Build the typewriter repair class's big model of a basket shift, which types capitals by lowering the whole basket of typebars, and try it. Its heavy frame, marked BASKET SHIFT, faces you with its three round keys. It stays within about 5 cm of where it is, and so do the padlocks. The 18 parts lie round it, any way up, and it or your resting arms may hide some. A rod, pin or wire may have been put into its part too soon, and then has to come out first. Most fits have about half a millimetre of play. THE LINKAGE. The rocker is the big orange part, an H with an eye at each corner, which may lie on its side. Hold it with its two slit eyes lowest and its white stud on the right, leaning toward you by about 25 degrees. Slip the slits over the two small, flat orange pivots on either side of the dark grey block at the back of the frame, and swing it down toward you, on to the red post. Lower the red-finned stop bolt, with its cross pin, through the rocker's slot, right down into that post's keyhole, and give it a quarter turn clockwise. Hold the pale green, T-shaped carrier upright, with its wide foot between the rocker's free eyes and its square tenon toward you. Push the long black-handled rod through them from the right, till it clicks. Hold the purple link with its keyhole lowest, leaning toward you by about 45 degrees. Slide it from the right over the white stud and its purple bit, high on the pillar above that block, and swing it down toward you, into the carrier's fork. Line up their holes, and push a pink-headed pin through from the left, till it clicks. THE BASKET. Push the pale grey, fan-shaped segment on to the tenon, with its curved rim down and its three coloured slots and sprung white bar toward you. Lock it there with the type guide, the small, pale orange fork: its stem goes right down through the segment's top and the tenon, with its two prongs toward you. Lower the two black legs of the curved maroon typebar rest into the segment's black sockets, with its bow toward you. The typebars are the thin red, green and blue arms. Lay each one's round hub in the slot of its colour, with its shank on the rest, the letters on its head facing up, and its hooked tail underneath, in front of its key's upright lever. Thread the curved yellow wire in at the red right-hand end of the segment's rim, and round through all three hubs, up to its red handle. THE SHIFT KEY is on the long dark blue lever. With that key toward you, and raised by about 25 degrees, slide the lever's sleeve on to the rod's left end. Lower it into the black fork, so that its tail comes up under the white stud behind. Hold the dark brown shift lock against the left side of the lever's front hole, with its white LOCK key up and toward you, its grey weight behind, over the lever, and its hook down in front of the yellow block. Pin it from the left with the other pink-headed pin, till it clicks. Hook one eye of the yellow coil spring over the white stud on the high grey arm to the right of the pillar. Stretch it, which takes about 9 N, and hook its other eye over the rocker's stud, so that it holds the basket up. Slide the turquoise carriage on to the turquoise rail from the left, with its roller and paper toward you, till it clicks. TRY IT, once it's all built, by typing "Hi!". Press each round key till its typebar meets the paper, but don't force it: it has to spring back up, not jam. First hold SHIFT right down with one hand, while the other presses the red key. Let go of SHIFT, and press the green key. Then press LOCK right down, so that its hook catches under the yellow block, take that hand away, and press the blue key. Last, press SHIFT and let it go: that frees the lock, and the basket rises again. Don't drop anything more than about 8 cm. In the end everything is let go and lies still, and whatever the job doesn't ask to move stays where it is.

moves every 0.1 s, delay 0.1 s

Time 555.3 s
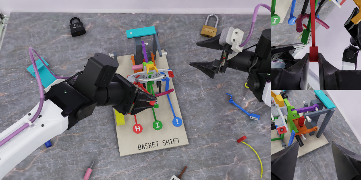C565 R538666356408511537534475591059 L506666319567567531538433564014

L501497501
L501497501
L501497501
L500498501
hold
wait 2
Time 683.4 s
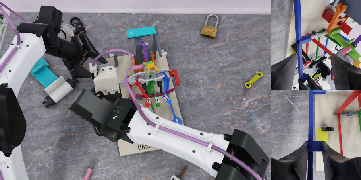C565 R477686322489572569599498517024 L466687355561577516566439544060

R498500500
R498500500
R498500500
hold
hold
hold
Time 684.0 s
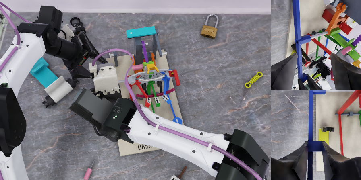C565 R477686322489572568598499517024 L466687355561577516566439544060

hold
R502500500
R505500501
R507500501
R509500502
R509501502
R509501502
R509501502
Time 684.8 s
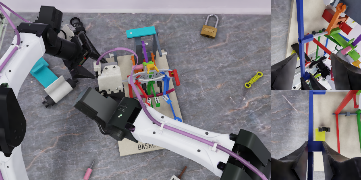C565 R480686323488572568599500517024 L466687355561577516566439544060

R509501502
R509500502
R508501502
R508500502
R508501502
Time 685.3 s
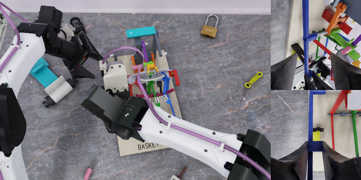C565 R483686323488572568599500517024 L466687355561577516566439544060

R509501502
R509501502
R506500502
R503501501
hold
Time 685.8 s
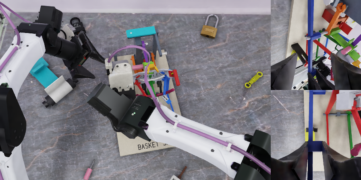C565 R486686324488572568598500517024 L466687355561577516566439544060

hold
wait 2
R499502499502500500490
R498503497503499500490
R498505497505499500490
R499505497506500500490
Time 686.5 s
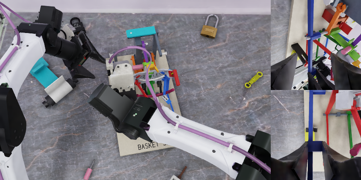C565 R486687324487571569598501518024 L466687355561577516566439544060

R499506498506501500490
R499506499507501500490
R499507499507501499490
R499507499507501499490
R499506499507501499490
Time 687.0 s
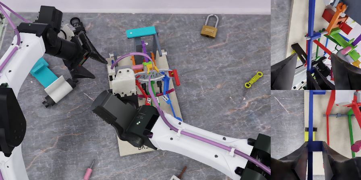C565 R487688323486567573598501518024 L466687355561577516566439544060

R499506499507501500490
R499506499506501500490
R499506499506501500490
R499506499507501500490
R500507499507501500490
